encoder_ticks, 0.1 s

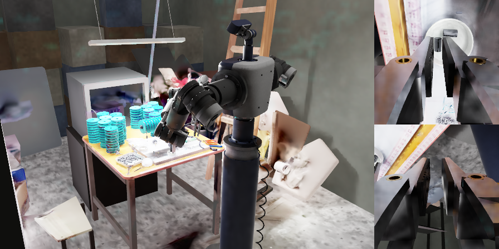R joints -65 82 80 -106 56 125 110, 354 -123 109, -20 50 -84, -93 -36 0, 12. L joints -127 -112 153 -73 -25 108 -141, 438 -5 32, 0 0 -100, 94 -35 0, 8. Camera -710 1447 860, 55 -76 -34, -81 -58 0
1312,2979,2956,839,2689,3470,3298,12,606,770,3791,1216,1765,3273,445,8

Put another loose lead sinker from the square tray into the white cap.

1312,2979,2956,839,2689,3470,3298,13,606,769,3791,1216,1765,3273,445,19
